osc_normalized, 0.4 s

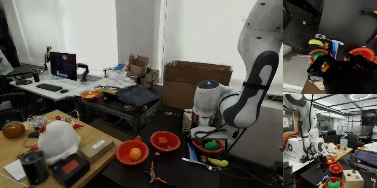R 505 1 115, 7 -17 -98, 75 66 -6, 59. Camera 273 594 611, 68 -63 -37, -67 -74 1

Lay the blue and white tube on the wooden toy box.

[0.020, -0.022, -0.071, 0.007, -0.001, -0.049, -0.35]
